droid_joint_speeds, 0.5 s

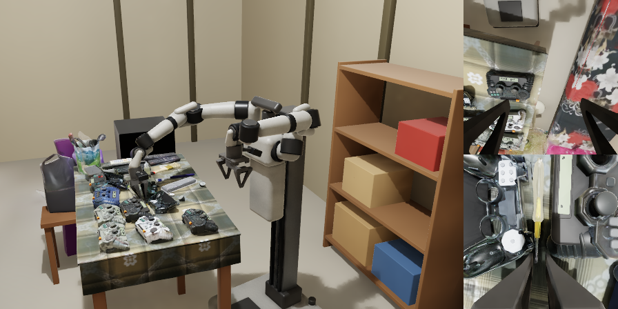R joints -85 33 -83 -61 41 12 -69, 576 -138 22, -3 44 -90, 100 -7 -7, 16. L joints -112 58 -93 -69 31 -89 -99, 390 271 211, 0 0 -100, -1 100 0, 89. Torso joints 519. Base. Camera 1162 1434 816, -52 -79 -34, -84 55 0

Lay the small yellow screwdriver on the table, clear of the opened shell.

[0.02, -0.01, -0.01, 0.00, 0.00, 0.00, 0.04, 0.83, 0.00, 0.00, 0.00, 0.00, 0.00, 0.00, 0.00, 0.01, 0.000, 0.000, 0.000, 0.000]
